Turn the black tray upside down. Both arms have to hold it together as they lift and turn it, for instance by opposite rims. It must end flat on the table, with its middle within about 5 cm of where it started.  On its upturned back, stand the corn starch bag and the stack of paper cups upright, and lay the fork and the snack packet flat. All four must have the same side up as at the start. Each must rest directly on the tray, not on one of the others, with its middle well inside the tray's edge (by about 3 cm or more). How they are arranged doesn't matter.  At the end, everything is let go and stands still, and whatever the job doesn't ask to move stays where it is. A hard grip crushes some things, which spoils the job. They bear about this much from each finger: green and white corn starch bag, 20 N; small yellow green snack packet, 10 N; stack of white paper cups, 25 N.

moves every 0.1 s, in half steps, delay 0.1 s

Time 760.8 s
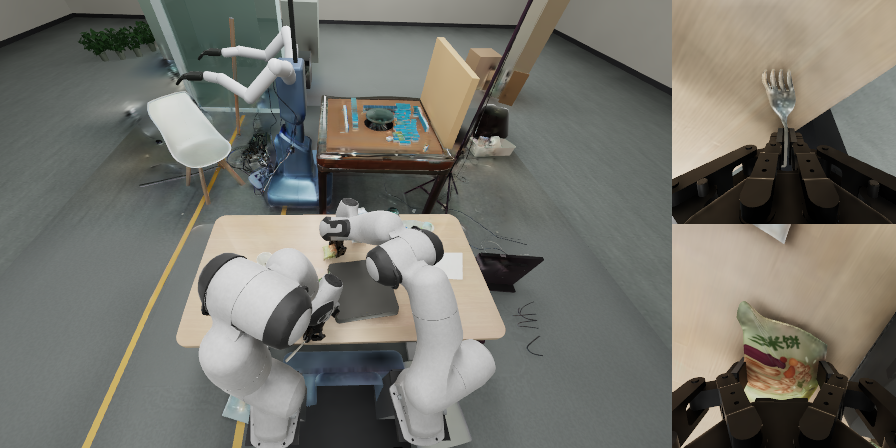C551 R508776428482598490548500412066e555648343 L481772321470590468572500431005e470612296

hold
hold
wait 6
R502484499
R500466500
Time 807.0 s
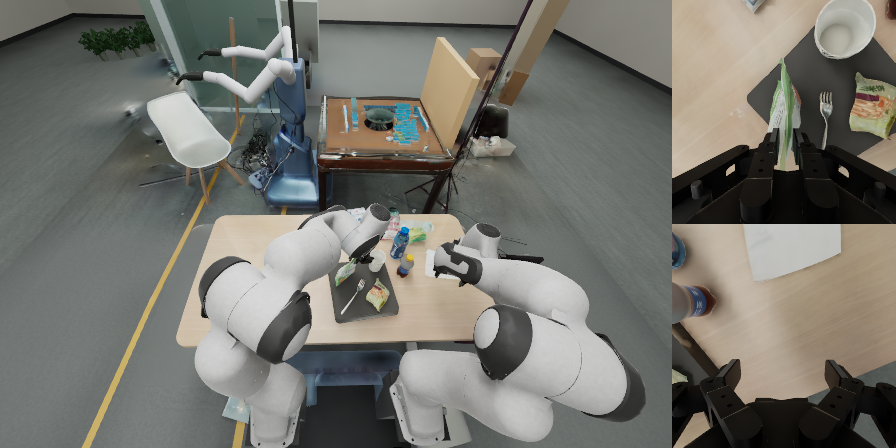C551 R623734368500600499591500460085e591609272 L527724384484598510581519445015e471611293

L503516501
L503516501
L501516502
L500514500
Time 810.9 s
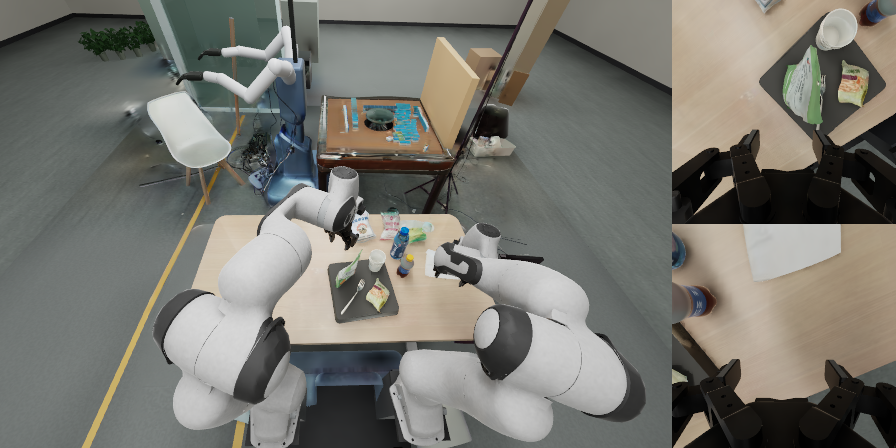C551 R623734368500600499591500460085e591609272 L513695383499600500583500444055e463608277

hold
hold
hold
hold
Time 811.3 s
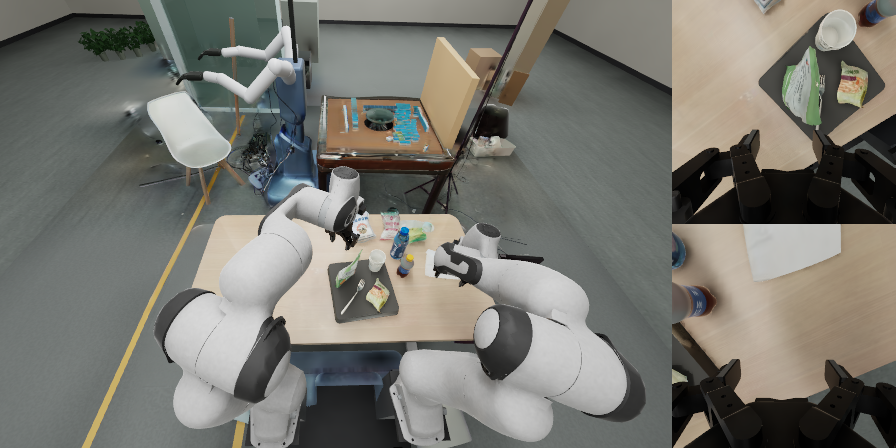C551 R623734368500600499591500460085e591609272 L512695384499600500583500444055e463608277

hold
hold
hold
hold
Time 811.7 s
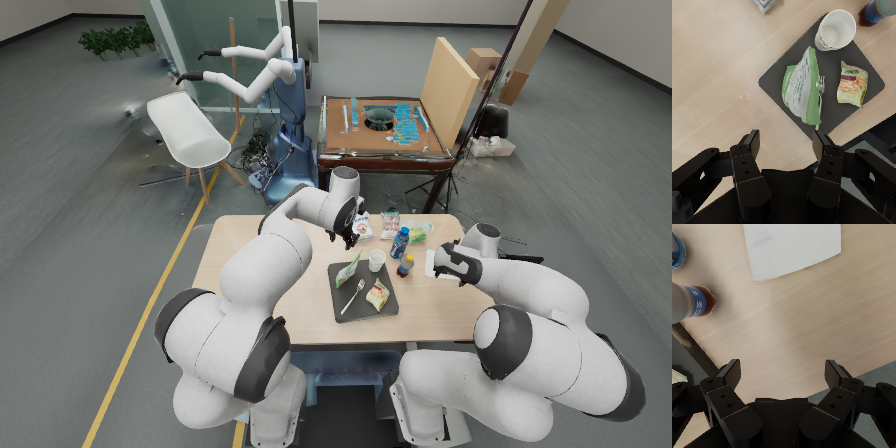C551 R623734368500600499591500460085e591609272 L512695384500600500583500444055e463608277

hold
hold
hold
hold
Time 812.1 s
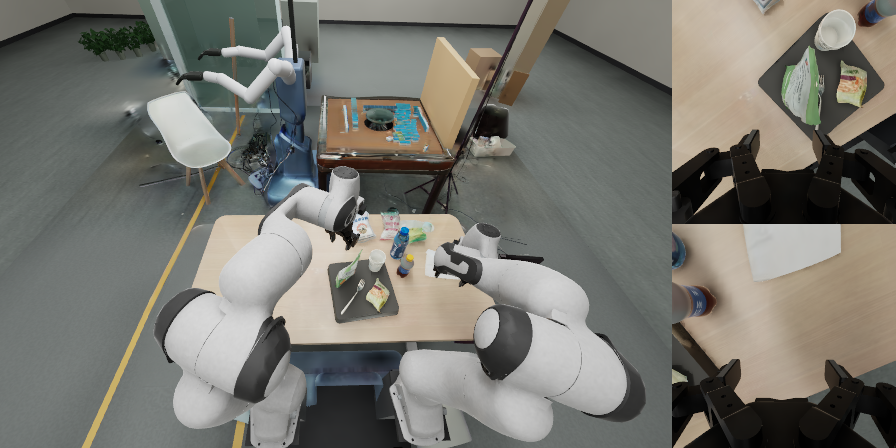C551 R623734368500600499591500460085e591609272 L512695384500600500583500444055e463608277

hold
hold
hold
hold
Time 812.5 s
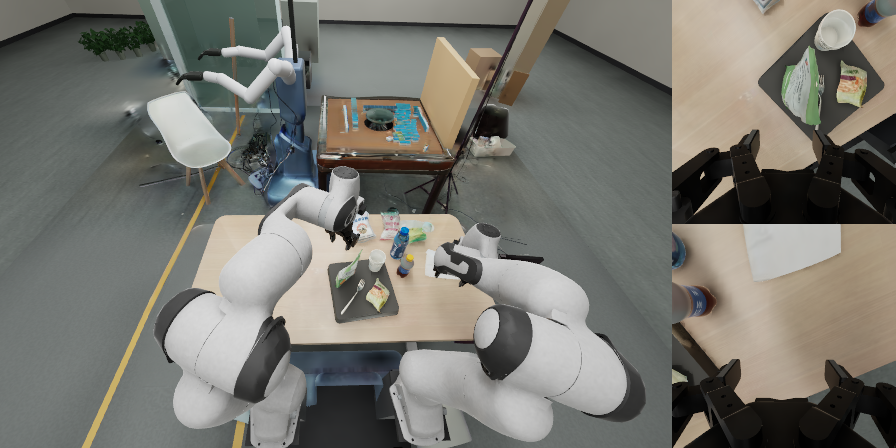C551 R623734368500600499591500460085e591609272 L512695384500600500583500444055e463608277

done
